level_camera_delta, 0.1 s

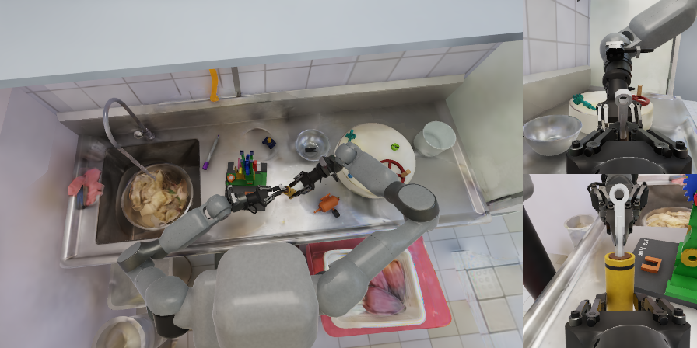R 108 1157 324, -72 59 -36, -39 9 92, 38. L 83 1078 320, 93 13 34, 35 -6 -94, 11. Camera 1285, -1 94 34, 100 2 0

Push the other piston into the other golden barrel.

R500500500500500500462 L500502500500500500489
